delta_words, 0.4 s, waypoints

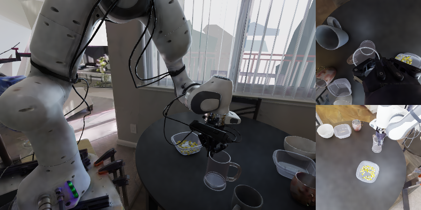R 233 475 579, 0 100 0, -69 0 73, 8. Camera 611, 0 38 92, 100 -1 0

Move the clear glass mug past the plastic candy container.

R right 1 up 30 away 1 tipaway 0 close 8
